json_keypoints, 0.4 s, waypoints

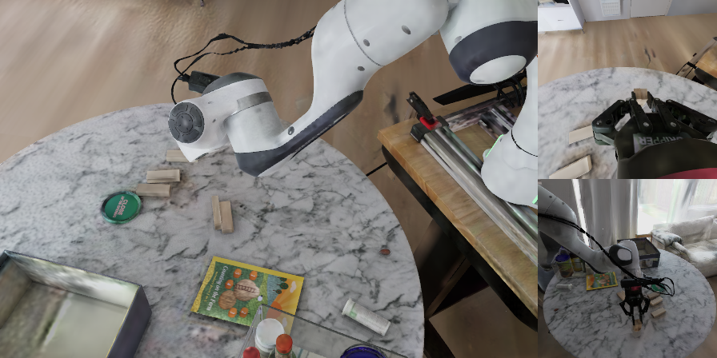R 509 -368 74, -49 -51 -71, -72 69 0, 28. Camera 801 377 871, -28 -57 -78, -90 43 0
{"arm": {"points": [568.0, -306.4, 158.7, 526.7, -384.7, 74.2, 492.1, -351.5, 73.9]}}

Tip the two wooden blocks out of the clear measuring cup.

{"arm": {"points": [563.3, -302.5, 216.6, 510.9, -370.3, 132.0, 496.3, -356.1, 132.1]}}
